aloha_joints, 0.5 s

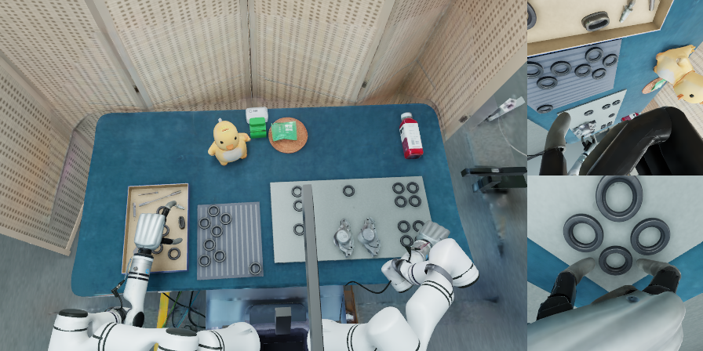R joints 38 -81 -6 -91 4 80 -36, 297 -526 23, -14 -15 -98, 73 -68 0, 53, tips 24 92 123, 19 136 143, -2 80 88, -16 86 79, -35 85 78. L joints -13 -69 -3 -95 87 81 5, 360 317 178, 40 -61 -68, 90 12 42, 102, tips -9 63 143, -4 154 153, 10 74 84, 22 85 73, 39 88 65. Camera 58 49 1342, 36 -2 -93, -4 -100 0
[-0.222, -1.212, -0.051, -1.662, 1.526, 1.409, 0.089, 1.00, -0.009, 0.063, 0.143, -0.004, 0.154, 0.153, 0.010, 0.074, 0.084, 0.022, 0.085, 0.073, 0.039, 0.088, 0.065, 0.670, -1.415, -0.100, -1.596, 0.069, 1.396, -0.634, 0.50, 0.024, 0.092, 0.123, 0.019, 0.136, 0.143, -0.002, 0.080, 0.088, -0.016, 0.086, 0.079, -0.035, 0.085, 0.078]

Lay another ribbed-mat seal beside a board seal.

[-0.222, -1.212, -0.051, -1.662, 1.526, 1.409, 0.089, 1.00, -0.009, 0.063, 0.143, -0.004, 0.154, 0.153, 0.010, 0.074, 0.084, 0.022, 0.085, 0.073, 0.039, 0.088, 0.065, 0.678, -1.378, -0.099, -1.650, 0.069, 1.414, -0.631, 0.57, 0.024, 0.092, 0.123, 0.019, 0.136, 0.143, -0.002, 0.080, 0.088, -0.016, 0.086, 0.079, -0.035, 0.085, 0.078]
